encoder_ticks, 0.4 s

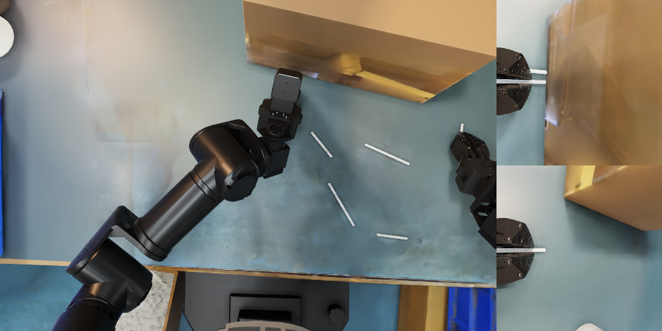R joints 8 -76 34 -107 -83 0 -27, 418 -432 12, 69 -8 -72, -12 -99 -1, 4. L joints -28 8 -47 -84 55 41 47, 527 -44 12, 68 -15 -72, -22 -98 0, 4. Camera 298 -3 871, 5 5 -100, 2 -100 -5
2143,1188,2436,835,1107,2044,1735,4,1731,2142,1509,1091,2669,2511,2583,4

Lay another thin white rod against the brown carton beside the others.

2131,1182,2429,775,1093,2066,1670,0,1699,2160,1464,1100,2722,2480,2606,19
